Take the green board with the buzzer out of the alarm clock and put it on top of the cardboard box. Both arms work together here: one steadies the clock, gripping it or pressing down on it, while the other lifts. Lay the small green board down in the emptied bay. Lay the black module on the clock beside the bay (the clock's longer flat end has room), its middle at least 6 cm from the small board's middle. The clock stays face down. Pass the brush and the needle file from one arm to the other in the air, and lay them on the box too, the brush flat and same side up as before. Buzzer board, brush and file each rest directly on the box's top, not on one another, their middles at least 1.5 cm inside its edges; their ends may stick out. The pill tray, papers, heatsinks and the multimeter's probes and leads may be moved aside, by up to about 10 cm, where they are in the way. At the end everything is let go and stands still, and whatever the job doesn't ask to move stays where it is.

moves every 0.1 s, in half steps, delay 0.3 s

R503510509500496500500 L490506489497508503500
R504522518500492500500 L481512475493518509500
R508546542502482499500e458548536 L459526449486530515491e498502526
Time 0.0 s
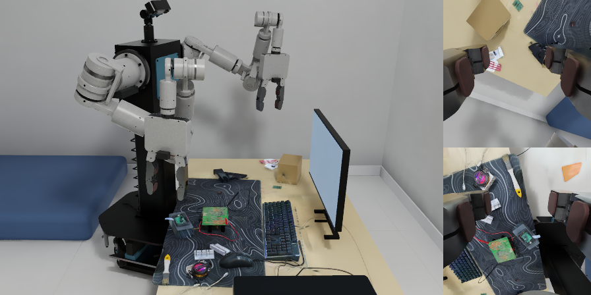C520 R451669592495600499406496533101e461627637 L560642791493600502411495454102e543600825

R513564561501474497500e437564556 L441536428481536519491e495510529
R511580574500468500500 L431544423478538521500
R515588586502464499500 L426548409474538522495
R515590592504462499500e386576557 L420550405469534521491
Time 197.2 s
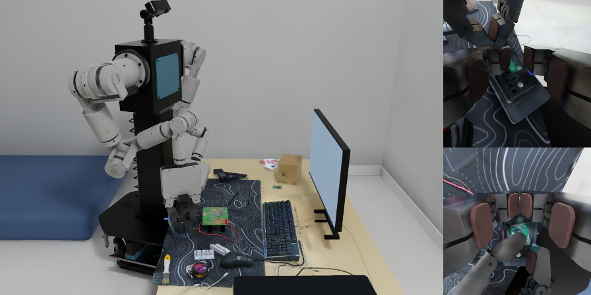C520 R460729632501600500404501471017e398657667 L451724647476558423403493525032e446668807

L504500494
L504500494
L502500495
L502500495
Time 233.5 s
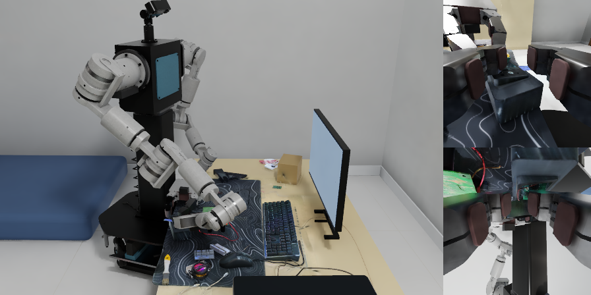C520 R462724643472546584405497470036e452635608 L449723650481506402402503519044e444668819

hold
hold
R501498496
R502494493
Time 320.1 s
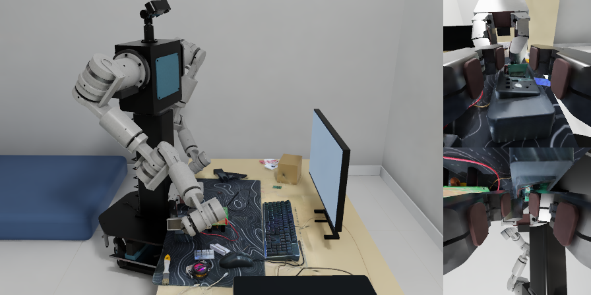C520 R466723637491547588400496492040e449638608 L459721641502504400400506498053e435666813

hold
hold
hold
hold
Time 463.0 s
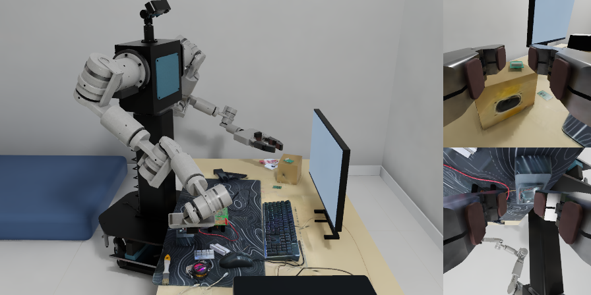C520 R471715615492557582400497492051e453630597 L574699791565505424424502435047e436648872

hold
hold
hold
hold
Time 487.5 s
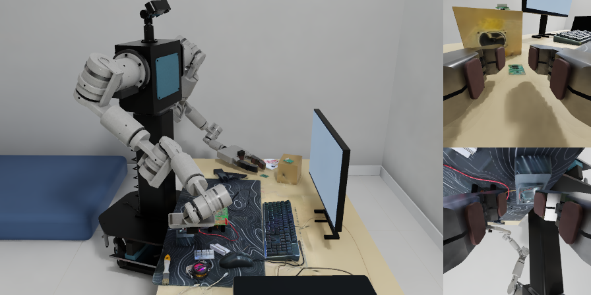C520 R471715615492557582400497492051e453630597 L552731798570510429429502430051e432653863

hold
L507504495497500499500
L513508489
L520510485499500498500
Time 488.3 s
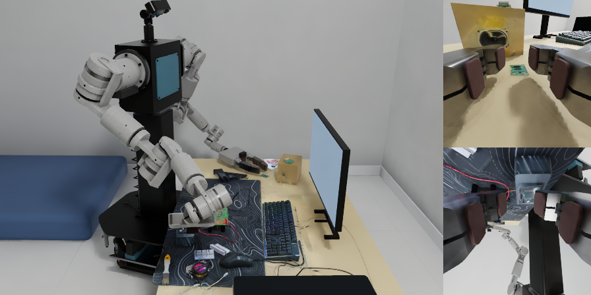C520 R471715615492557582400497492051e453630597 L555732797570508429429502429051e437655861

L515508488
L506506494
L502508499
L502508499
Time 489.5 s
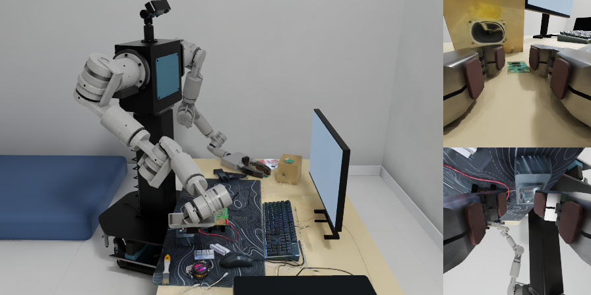C520 R471715615492557582400497492051e453630597 L559736792570505429429502430051e447659855

hold
hold
hold
L500502500
L500504500
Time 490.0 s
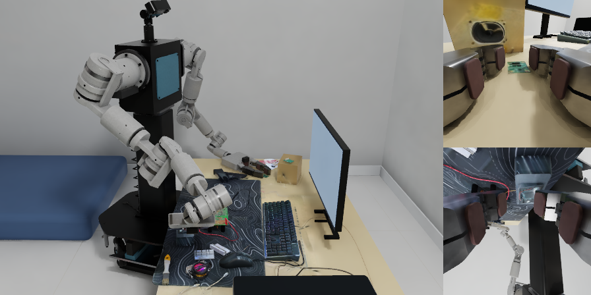C520 R471715615492557582400497492051e453630597 L559736792570505429429502430051e447659855

hold
hold
hold
hold
L500502500500500500494
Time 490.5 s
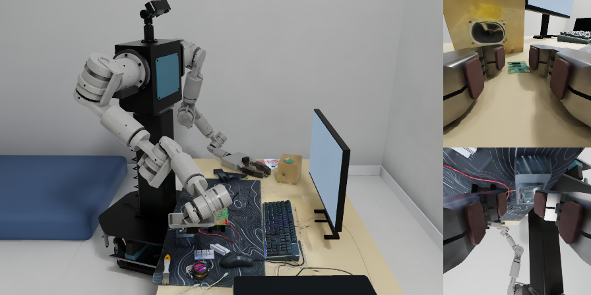C520 R471715615492557582400497492051e453630597 L559736792570505429429502430051e448659855

L500502500500500500494
L500502500500500500496
L500502500500500500495
L500502500500500500505
hold
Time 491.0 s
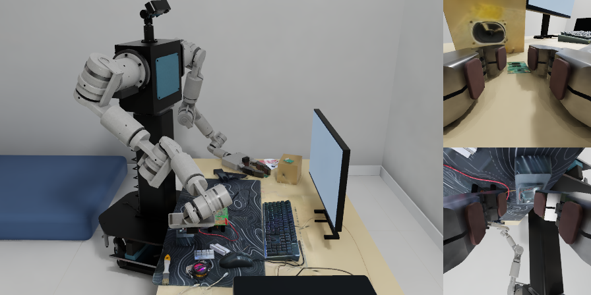C520 R471715615492557582400497492051e453630597 L560736793570505429429503430042e448660855

hold
hold
hold
hold
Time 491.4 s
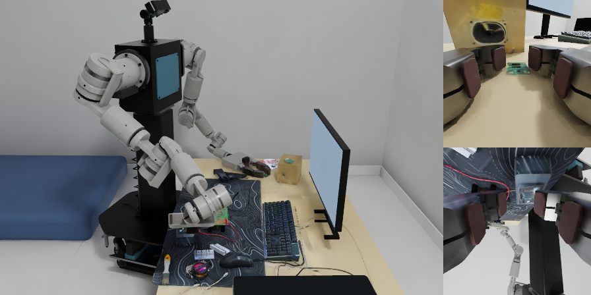C520 R471715615492557582400497492051e453630597 L560736793571505429429503430036e448660855

L500500500
L498498501
L498494501
L500494500
L500492500
L499492498
L497492499
L498490501
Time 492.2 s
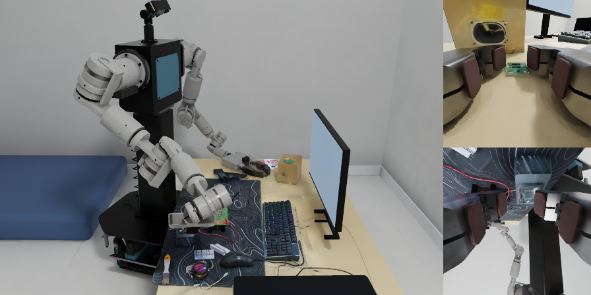C520 R471715615492557582400497492051e453630597 L560736793570505429429502430036e447659855

L498494501
hold
hold
hold
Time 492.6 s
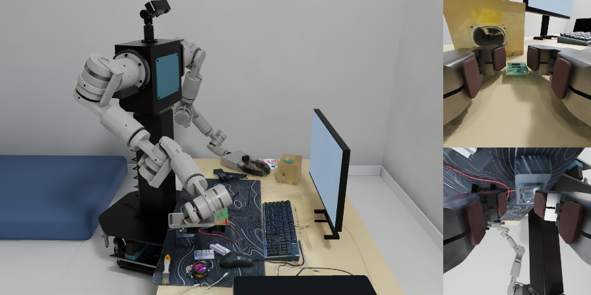C520 R471715615492557582400497492051e453630597 L559734793570505429429503430036e444659856

L499492498
L497484497
L495480498501502502500
L492480496
L487482494503504501500
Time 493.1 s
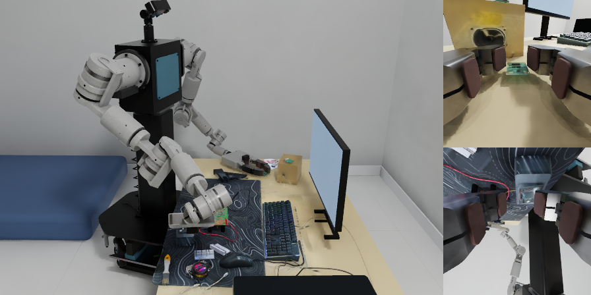C520 R471715615492557582400497492051e453630597 L559733792570505429429503430036e442658857

L484482491
L474484480503504501500
L462488469
L456492465500504500500
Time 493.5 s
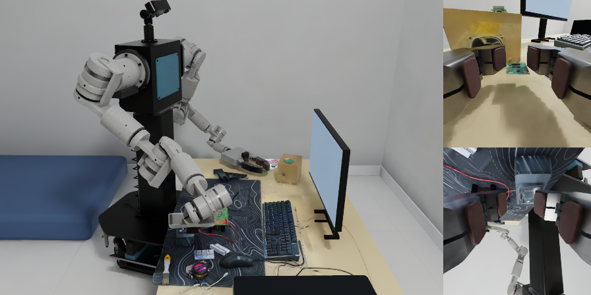C520 R471715615492557582400497492051e453630597 L558729791569507428428502431036e436656859

L456494465
L458494466500504500500
L456496466500506500500
L456494466e466496482
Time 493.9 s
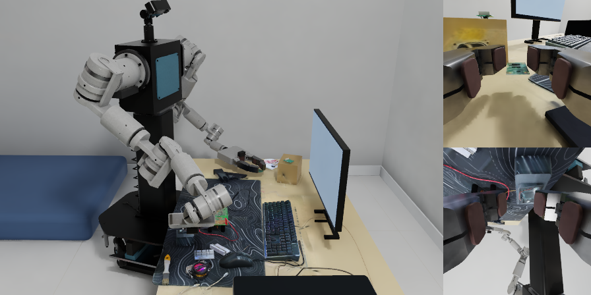C520 R471715615492557582400497492051e453630597 L551726785567507427426502432036e428654859

L458494466500504500500e463496479
L458494466
L458494466501504502500
L462496471
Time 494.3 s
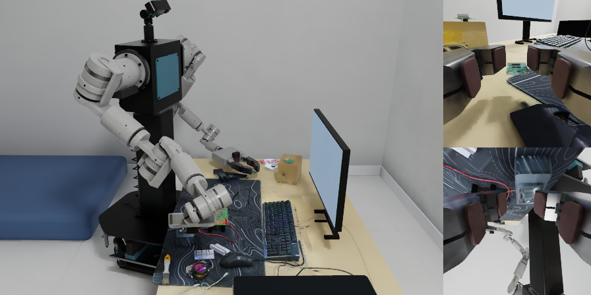C520 R471715615492557582400497492051e453630597 L542725778565507424424503435036e422652857

L471496476500504500500
L485498488
L495500498
hold
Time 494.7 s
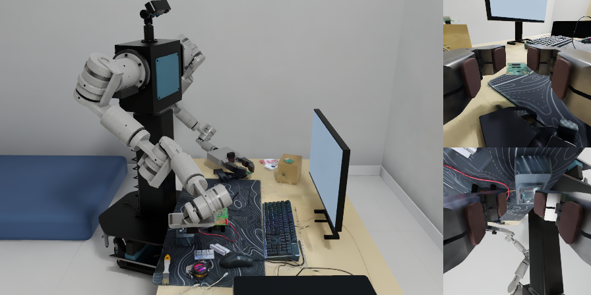C520 R471715615492557582400497492051e453630597 L534724772563508423422502437036e416651855

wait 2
L499500498
L497500497
L497502497
L497500497
L497500497
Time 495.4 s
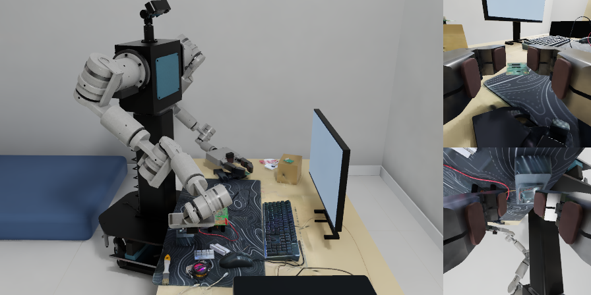C520 R471715615492557582400497492051e453630597 L533724771562508422422502437036e415650855

L496502495
L496502495
L497500497
L497500497
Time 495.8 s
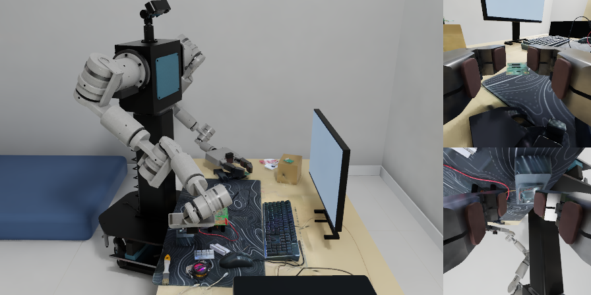C520 R471715615492557582400497492051e453630597 L532724770562508422422502438036e415650854

L496500495
L495500493
L495502493
L494502494
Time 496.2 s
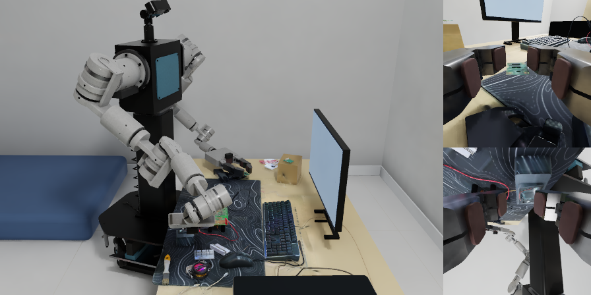C520 R471715615492557582400497492051e453630597 L532724769562508422422502438036e414650854

L494502494
L493500492
L493500492
L494502494
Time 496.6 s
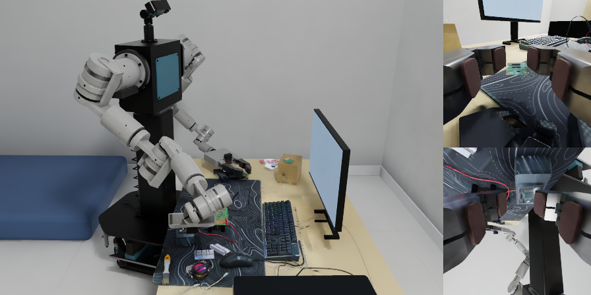C520 R471715615492557582400497492051e453630597 L530724768562508422422502438036e414650853

L494502494
L494500494
L493500492500498500500
L495502491e490502484
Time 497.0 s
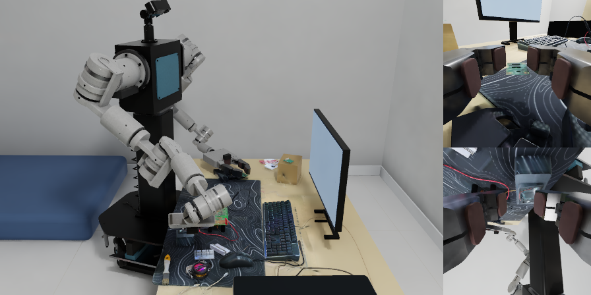C520 R471715615492557582400497492051e453630597 L529724766562508422422502438036e413650852

L493502492
L495500493
L495500493
L494502494
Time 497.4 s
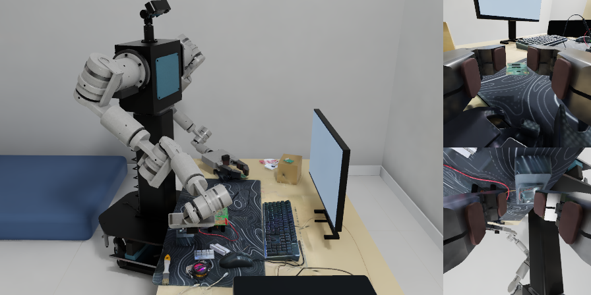C520 R471715615492557582400497492051e453630597 L527725765563508423422502437036e411650850

L494502494
L493502492
L493500492
L496500495
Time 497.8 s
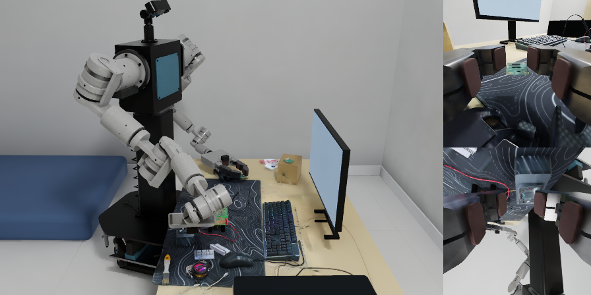C520 R471715615492557582400497492051e453630597 L527725764563508423423502437036e410650849

hold
hold
hold
L497500497500504500500
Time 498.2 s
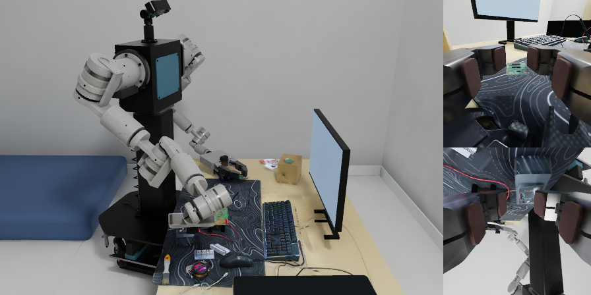C520 R471715615492557582400497492051e453630597 L525725762563508423422502437036e410650849

L494500494500510500500
L494502494500512500500
L493502492500512500500
L493502492500512500500
L493500492500512500500
L496500495500506500500
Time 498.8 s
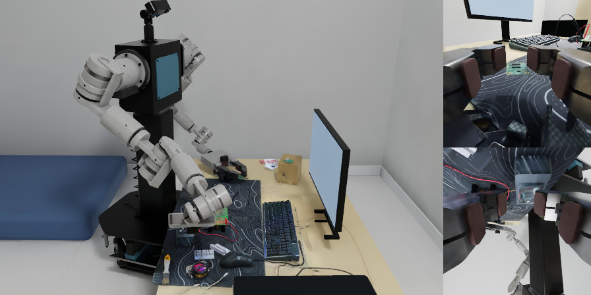C520 R471715615492557582400497492051e453630597 L524725761558508419419503442036e413651852

hold
hold
hold
hold
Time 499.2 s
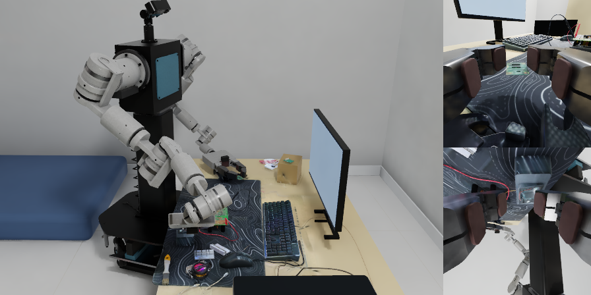C520 R471715615492557582400497492051e453630597 L523725760553508415415503447036e417651855

L496502495500506500500
L490502489500512500500
L490502489500512500500
L492502488500512500500
L491502486500514500500
L489502487500514500500
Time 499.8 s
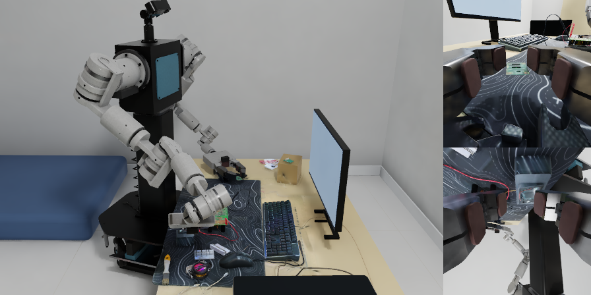C520 R471715615492557582400497492051e453630597 L521726758548508413413503452036e420652857

L490502489500512500500
L490502489500512500500
L495500493500508500500
hold
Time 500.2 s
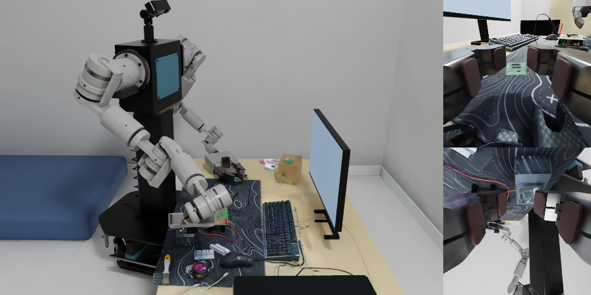C520 R471715615492557582400497492051e453630597 L519726755540508409408502460036e426653860

hold
hold
hold
L497500499
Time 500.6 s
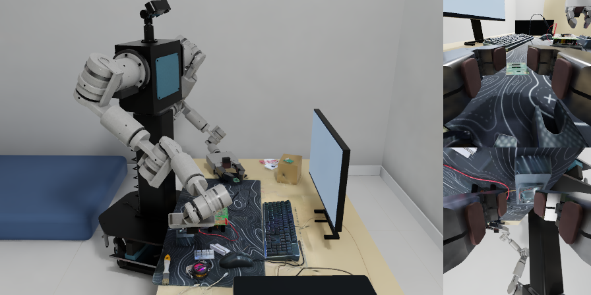C520 R471715615492557582400497492051e453630597 L518726754536508407407502464036e430654861

L497500497
hold
L497502499
L497502497
L497500497
hold
L497500499
L497502497
L497502497
L497500497
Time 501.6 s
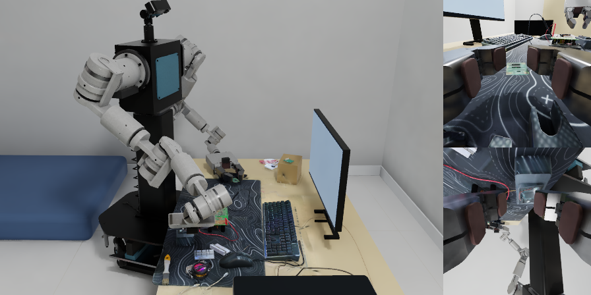C520 R471715615492557582400497492051e453630597 L517726754535508407406502465036e429654861

hold
L497500497
L497500497
L497502497
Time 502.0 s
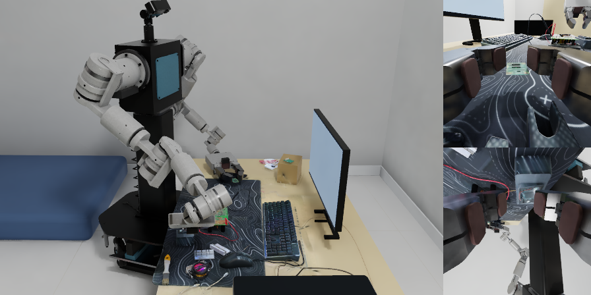C520 R471715615492557582400497492051e453630597 L517727753535508407406502465036e429654861

hold
L497500499
L497500497
hold
